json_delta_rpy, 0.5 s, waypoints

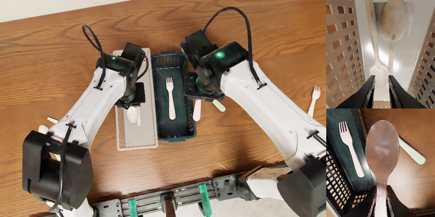R 297 -152 135, 2 1 -100, -33 -94 -2, 14. L 331 62 61, -6 2 -100, -10 -100 -2, 20. Camera 148 -6 753, 20 -5 -98, -20 -98 1

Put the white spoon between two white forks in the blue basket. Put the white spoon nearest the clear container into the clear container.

{"right": {"position": {"x": 5.9, "y": 53.7, "z": -24.1}, "rotation": {"roll": -0.8, "pitch": 1.8, "yaw": 12.2}, "grip": 0.00}, "left": {"position": {"x": -0.8, "y": 19.0, "z": 65.5}, "rotation": {"roll": -0.8, "pitch": -2.4, "yaw": 4.3}, "grip": 0.34}}
